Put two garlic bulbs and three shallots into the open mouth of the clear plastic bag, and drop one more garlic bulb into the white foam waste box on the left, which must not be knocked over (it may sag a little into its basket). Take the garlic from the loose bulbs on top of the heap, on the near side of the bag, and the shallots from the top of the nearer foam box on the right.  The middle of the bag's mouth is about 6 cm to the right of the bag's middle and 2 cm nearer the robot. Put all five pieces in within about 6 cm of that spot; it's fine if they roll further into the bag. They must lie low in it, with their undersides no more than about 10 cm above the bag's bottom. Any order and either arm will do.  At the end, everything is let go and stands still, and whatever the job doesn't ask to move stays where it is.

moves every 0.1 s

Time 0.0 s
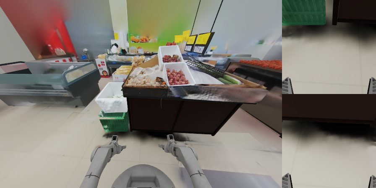C533 R560717346498587550600503500119e551610230 L447717344500587549600500500119e436610228 E500533

R498494509501499500500e502501503 E502498
R492476531505497498500e508502510
R482450560511493496500e517504519
R474426579515489494500e526504530
R467409584517487491500e534503539
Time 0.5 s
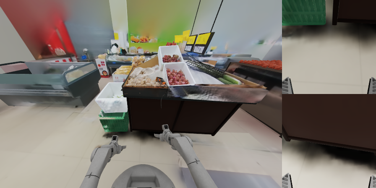C533 R549695370495578562599497511119e559611238 L447717344500587549600500500119e436610228 E500533

R462400578517484488500e541499546
R463401562517482485500e546493550
R469409543516482482500e551486551
R480424524513483479500e554479550
R498441510510485477500e554472547
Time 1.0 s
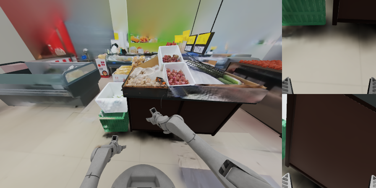C533 R528655389492564576586465538119e581606260 L447717344500587549600500500119e436610228 E500533

R514455500508487476500e553467540
R529468494506489476500e549465531
R538477492504492477500e543465523
R541483492503495481500e535468517
R536485494503497486500e527475510
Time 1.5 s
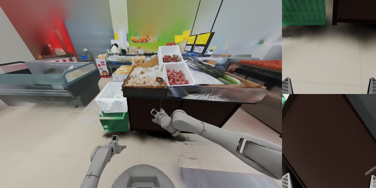C533 R540644382502561579560436548119e601591272 L447717344500587549600500500119e436610228 E500533

R525490497502498491500e516484505
R511495500501499496500e506493503
R504499500
hold
hold
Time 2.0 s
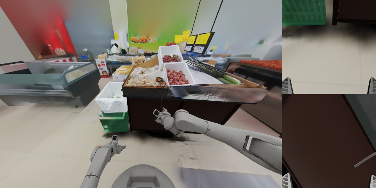C533 R545643382504559580556432547119e606587273 L447717344500587549600500500119e436610228 E500533

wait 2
R499499500e498500502
R496498501e498498505
R493497502498499501500e499495509
R490494505498498501500e500491513
R489492506498497501500e502488516
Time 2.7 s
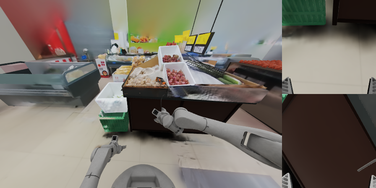C533 R541642382502562579555434551119e606585277 L447717344500587549600500500119e436610228 E500533

R488489507499497501500e503484518
R488487507498497501500e504480520
R490484509498497501500e504476523
R492481510498497501500e505472523
R496480509497498500500e505468524
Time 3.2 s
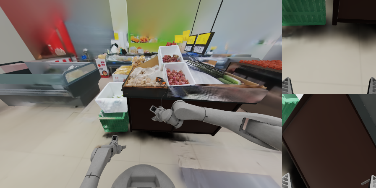C533 R535639382496567574553439559119e608574287 L447717344500587549600500500119e436610228 E500533

R500477509497499500500e505464524
R504473511497500500500e506460522
R508471510497502500500e506457520
R513469509497503500500e506454517
R518466510497504500500e507452513
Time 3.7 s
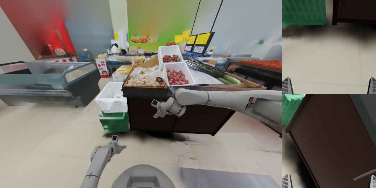C533 R539630381497575566553445564119e611554296 L447717344500587549600500500119e436610228 E500533

R522463509497506500500e508450509
R525461507497508501500e507449505
R528458506498510501500e508448500
R529455505498512502500e508448496
R529452505499513503500e509450491
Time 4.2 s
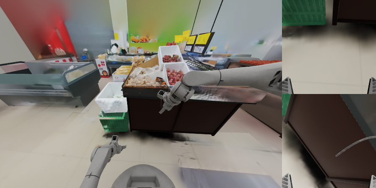C533 R552616379506582558564453560119e615530296 L447717344500587549600500500119e436610228 E500533

R529451504500513505500e510452485
R528451500500514506500e510455481
R525450498500515507500e509458478
R522450498501515508500e508462476
R519451497502516509500e508465474
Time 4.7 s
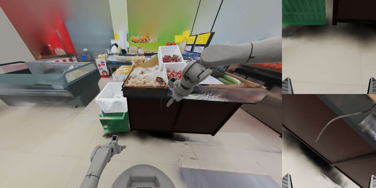C533 R566598374511585551583464543119e620510286 L447717344500587549600500500119e436610228 E500533

R515453496502515510500e508469472
R513454496502514511500e507473471
R509456495503514511500e507478471
R506457495503513511500e506482472
R505461495503512511500e506485473
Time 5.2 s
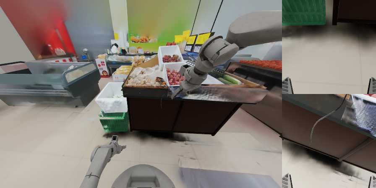C533 R571580368507587549596481520119e623498273 L447717344500587549600500500119e436610228 E500533

R503464496503511511500e505488474
R500467497503509510500e505491477
R500471497503508509500e504493480
R500476497502506508500e503495483
R499480499502505507500e503496486
